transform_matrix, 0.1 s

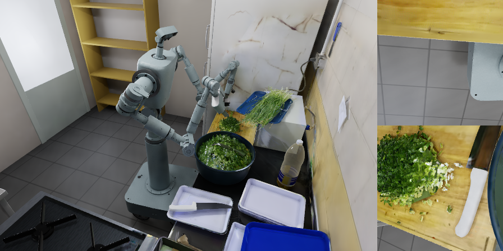R 470 -11 322, 37 47 -80, 12 -88 -47, 71. L 429 411 175, -18 -1 -98, -1 -100 1, 88. Base. Head -17 49. Camera 528 -1262 1045, -19 80 -56, 97 24 0
right matrix: 0.920 0.116 0.374 0.470 -0.083 -0.877 0.474 -0.011 0.383 -0.467 -0.797 0.322; gripper: 0.071
left matrix: 0.984 -0.013 -0.176 0.429 -0.015 -1.000 -0.010 0.411 -0.176 0.013 -0.984 0.175; gripper: 0.088
base: 0.000 0.000 0.000
head: -0.300 0.849

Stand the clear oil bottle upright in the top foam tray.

right matrix: 0.886 0.190 0.422 0.502 -0.072 -0.844 0.532 -0.040 0.457 -0.502 -0.734 0.351; gripper: 0.069
base: 0.000 0.000 -0.001
head: -0.299 0.849
